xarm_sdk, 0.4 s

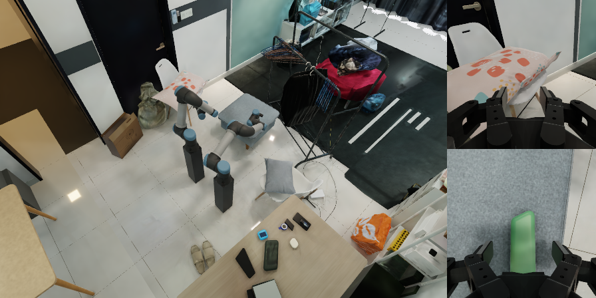R 839 111 446, 25 7 -97, 24 -97 -1, 75. L 389 633 700, 46 85 -25, 85 -50 -17, 43. Camera -817 -1176 2728, 39 45 -80, 75 -66 0
right.set_servo_cartesian([839.3, 110.9, 445.9, -179.7, -14.8, 13.7])
right.set_gripper_position(750)
left.set_servo_cartesian([388.5, 632.8, 699.7, -145.8, -72.7, 26.3])
left.set_gripper_position(428)

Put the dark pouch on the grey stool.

right.set_servo_cartesian([849.3, 44.6, 465.5, -179.4, -12.1, 6.1])
right.set_gripper_position(753)
left.set_servo_cartesian([388.6, 632.8, 699.8, -145.9, -72.7, 26.4])
left.set_gripper_position(427)
